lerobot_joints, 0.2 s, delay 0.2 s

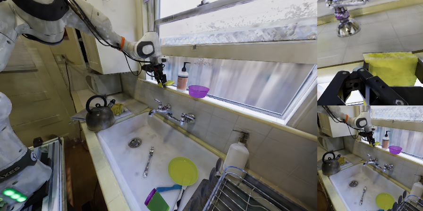R joints 42 39 -42 -85 25 129 6, 757 112 275, 25 -4 -97, 19 98 0, 68. Camera 239 -460 499, 58 67 -46, 76 -65 1
{"j1.pos": 42.1, "j2.pos": 38.5, "j3.pos": -42.3, "j4.pos": -84.8, "j5.pos": 24.8, "j6.pos": 128.7, "j7.pos": 6.4, "grip.pos": 78}

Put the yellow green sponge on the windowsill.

{"j1.pos": 42.3, "j2.pos": 38.4, "j3.pos": -42.5, "j4.pos": -85.4, "j5.pos": 24.8, "j6.pos": 129.0, "j7.pos": 6.3, "grip.pos": 100}
